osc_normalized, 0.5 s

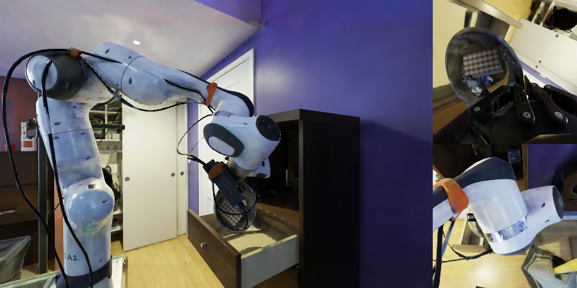R 428 -52 335, 12 82 -56, -43 55 72, 10. Camera 110 -629 493, 44 90 0, 90 -44 0

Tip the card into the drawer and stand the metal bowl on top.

[0.121, -0.296, -0.067, 0.502, 0.342, -0.039, 0.99]
